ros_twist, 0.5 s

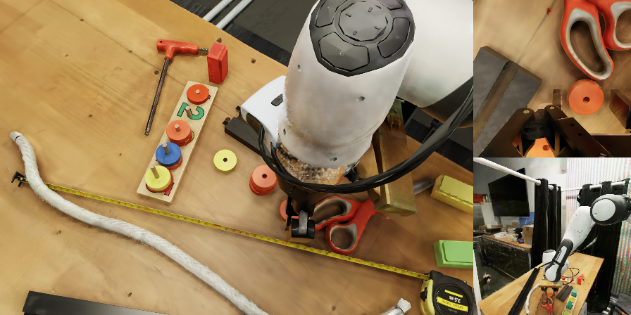R 573 93 17, 0 0 -100, 73 68 0, 49. Camera 766 185 555, -31 -34 -89, -74 68 0

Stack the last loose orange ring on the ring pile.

twist: {linear: {x: 0.001, y: 0.000, z: 0.001}, angular: {x: 0.00, y: 0.00, z: 0.00}}
gripper: {position: 0.006}
